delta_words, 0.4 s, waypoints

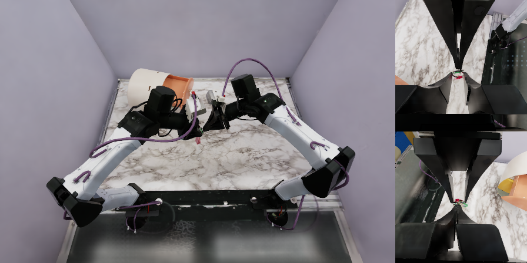R 30 558 333, -92 33 -23, -23 2 97, 3. L 5 563 328, 86 47 20, 26 -7 -96, 29. Camera 852, 0 87 49, 100 0 0

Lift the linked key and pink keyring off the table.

R cw 1 open 15 L right 2 up 2 near 4 tipaway 0 close 14
